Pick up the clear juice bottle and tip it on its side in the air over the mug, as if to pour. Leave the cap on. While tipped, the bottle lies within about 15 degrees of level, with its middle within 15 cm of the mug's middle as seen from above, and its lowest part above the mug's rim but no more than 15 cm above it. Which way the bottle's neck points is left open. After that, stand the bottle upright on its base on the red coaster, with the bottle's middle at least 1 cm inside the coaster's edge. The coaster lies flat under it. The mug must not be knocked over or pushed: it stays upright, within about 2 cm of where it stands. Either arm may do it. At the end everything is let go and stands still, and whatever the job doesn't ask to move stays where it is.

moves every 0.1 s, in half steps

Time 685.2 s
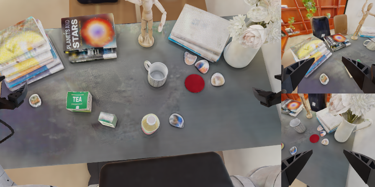C575 R603667303471581552587500549090e624587197 L398665304523558578596501471090e435655201

L507500505500504500500e498500500
L528496518501512504500e492498501
L559494531503524506500e483494504
L590492541503534508500e475492505
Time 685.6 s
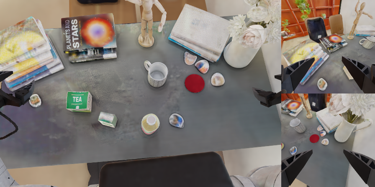C575 R603667303471581552587500549090e624587197 L407665309530558575591505460090e433654202

L615494544503544510500e467488508
L639500537504552513500e461484509
L657508521504556513500e459482509
L671516501501560508500e456480511
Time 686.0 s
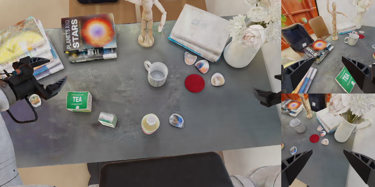C575 R603667303471581552587500549090e624587197 L437666315552559561569512429090e425651203

L674526475499562506500e454476513
L671532452498562504500e454474511
L662538427494562501500e456472511
L646538407492558499500e458472511
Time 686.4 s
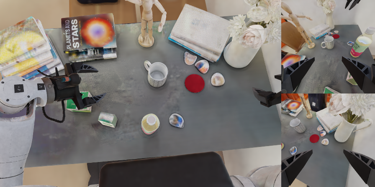C575 R603667303471581552587500549090e624587197 L472672303573561531531511406090e416646205

L628538397490552497500e463472508
L606534390489546495500e467474506
L583528395489538495500e471476505
L562522409491530495500e477478503
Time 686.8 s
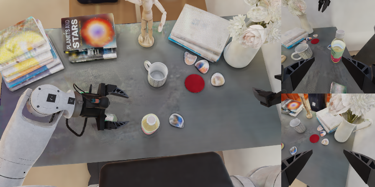C575 R603667303471581552587500549090e624587197 L493679281581559503501503400090e410641206

L541514430493522495500e484484502
L521508458494512497500e490490501
L508502485e496496501
hold
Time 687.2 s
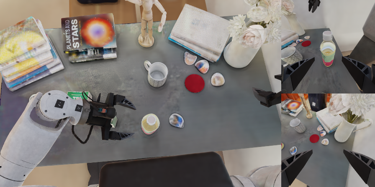C575 R603667303471581552587500549090e624587197 L497680274582557495494499400090e408640206

hold
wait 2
L510506499
L520512498
L526514499
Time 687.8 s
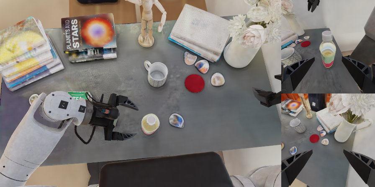C575 R603667303471581552587500549090e624587197 L499682274582557494493500400090e409641207

L526514501
L526514501e505508511
L524514501e503506510
L520516498
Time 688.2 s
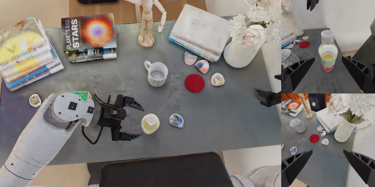C575 R603667303471581552587500549090e624587197 L505685274582557495493500400090e411642209

L522516499
L524516499
L524516499
L524516499
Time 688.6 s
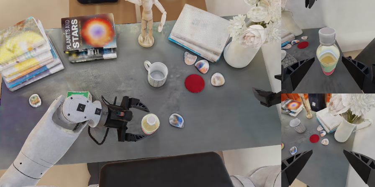C575 R603667303471581552587500549090e624587197 L509688273582557495493500400090e414645210

L520514500
L520514500
L522514501
L514508500500500500460
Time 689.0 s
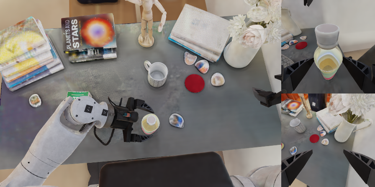C575 R603667303471581552587500549090e624587197 L513691273582557494493500400082e416647210

L504504500500500500460
L500502502500500500460
L500502502500500500460
L500502502500500500460
